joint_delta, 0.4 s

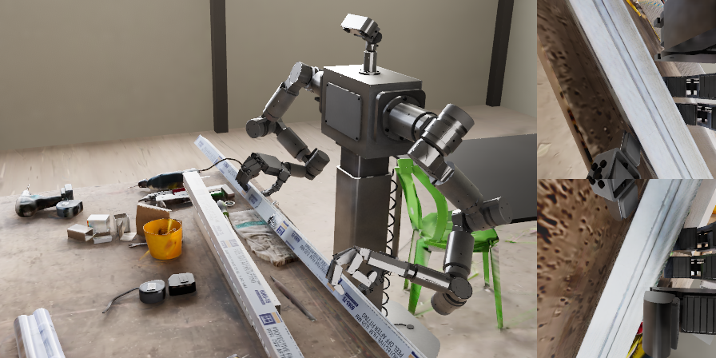R joints -68 58 -38 -94 -102 111 100, 280 -325 51, 55 8 -83, -83 18 -53, 47, tips -59 -61 140, -71 -118 137, -41 -125 129, -6 -90 64. L joints -43 -89 -132 95 -150 -86 -34, 274 437 47, 46 -4 -89, 89 4 46, 45, tips -57 81 128, -67 140 126, -34 142 123, -11 105 32. Camera 943 1678 861, -32 -88 -34, -94 34 0

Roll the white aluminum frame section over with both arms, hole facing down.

R431584543757418596554484t500498498i500500500m500500500r500500499 L387521528258471281645486t500502498i500500500r500500500
